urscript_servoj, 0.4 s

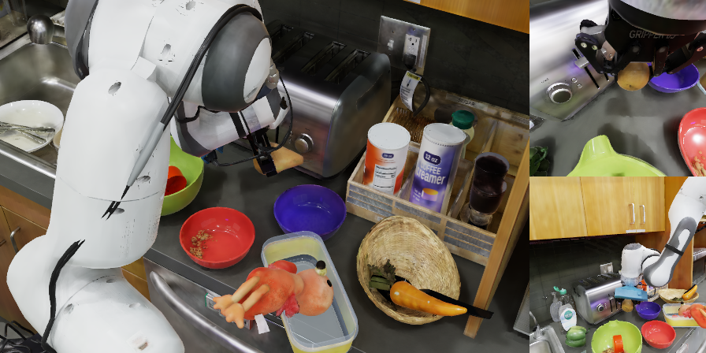R joints 2 18 24 -131 -47 158 97, 526 267 86, 33 -1 -95, -49 -86 -16, 59. Camera -175 -479 978, 50 54 -68, 73 -68 0
servoj([0.0421, 0.3159, 0.4123, -2.2789, -0.8158, 2.7648, 1.6878])
rq_move(81)

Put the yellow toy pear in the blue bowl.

servoj([0.0073, 0.2934, 0.4323, -2.3037, -0.7882, 2.7850, 1.6044])
rq_move(198)
